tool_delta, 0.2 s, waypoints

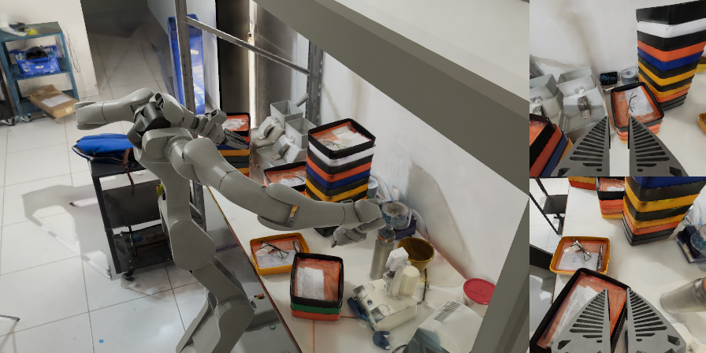R 257 1179 1304, -15 83 54, 96 -1 27, 29. L -92 1091 1845, 79 56 26, 20 17 -97, 31. Camera 1410, 0 56 83, 100 0 0

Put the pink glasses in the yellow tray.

R500500500500500500501 L492476501498495499501
